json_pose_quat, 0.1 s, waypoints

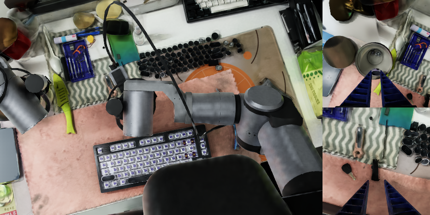R 353 66 39, 29 10 -95, 33 -94 0, 33. L 409 327 133, 32 18 -93, 50 -87 0, 19. Camera 147 22 1113, 16 -3 -99, -18 -98 0
{"right": {"position": [0.353, 0.066, 0.039], "rotation": [0.025, -0.974, -0.166, -0.152], "gripper": 0.033}, "left": {"position": [0.409, 0.327, 0.133], "rotation": [0.048, -0.948, -0.255, -0.183], "gripper": 0.019}}

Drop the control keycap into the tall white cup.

{"right": {"position": [0.365, 0.073, 0.033], "rotation": [0.022, -0.978, -0.142, -0.153]}, "left": {"position": [0.415, 0.329, 0.133], "rotation": [0.047, -0.949, -0.254, -0.183], "gripper": 0.000}}
